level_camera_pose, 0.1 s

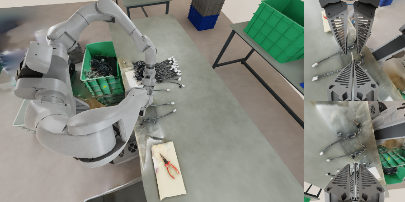R -31 798 468, 8 88 46, -99 0 17, 34. L -26 834 519, -8 88 -46, -99 0 16, 0. Camera 949, 1 86 51, 100 -1 0
R492700367508588546401500517034 L493708380492588454401500516000

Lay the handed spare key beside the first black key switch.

R492703368508588546401500516031 L493709380492588454401500516000
